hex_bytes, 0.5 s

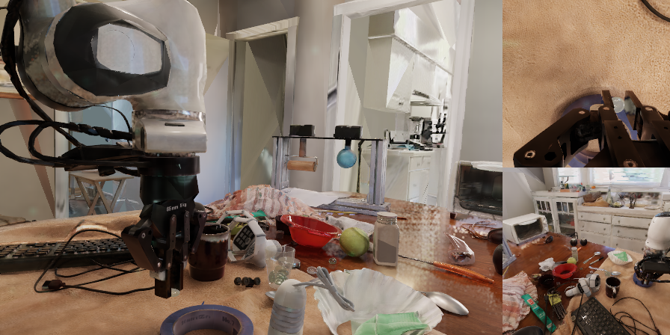R -97 191 422, 1 100 -1, 45 0 89, 16. Camera 249, 0 9 100, 100 -4 0

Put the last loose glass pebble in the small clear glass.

697AFE72C7F880950CFF7
